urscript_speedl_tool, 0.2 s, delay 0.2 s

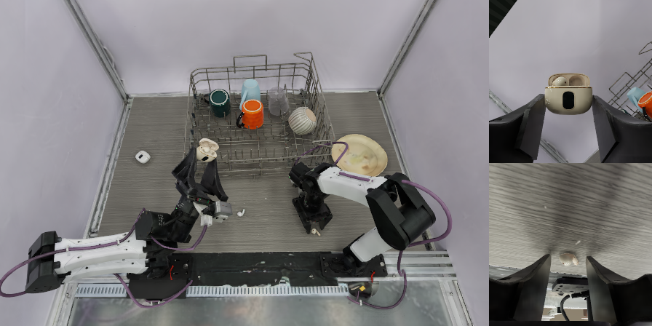R 208 924 296, 4 99 -13, 95 0 30, 45. L -113 567 353, 47 -51 72, 67 74 9, 54. Camera 941, -2 86 51, 100 3 0

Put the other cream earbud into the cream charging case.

speedl(in_tool([-0.006, -0.001, 0.019, 0.00, 0.01, 0.00]), a=5) # right
rq_move(123) # right
speedl(in_tool([0.000, 0.000, 0.000, 0.00, 0.00, 0.00]), a=5) # left
rq_move(131) # left
